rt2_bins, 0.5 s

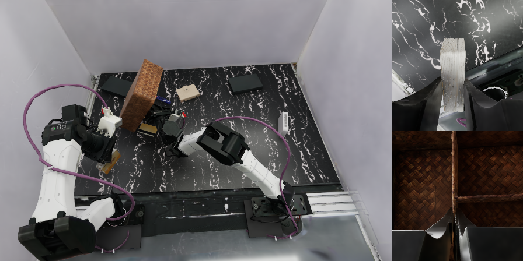R 408 191 188, 91 34 25, 3 55 -84, 3. L 179 318 171, 31 -18 -93, -49 -87 1, 25. Camera -153 11 868, 51 -2 -86, -6 -100 -1

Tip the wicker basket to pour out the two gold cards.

0 127 129 129 128 128 128 255 128 128 128 128 128 128 202
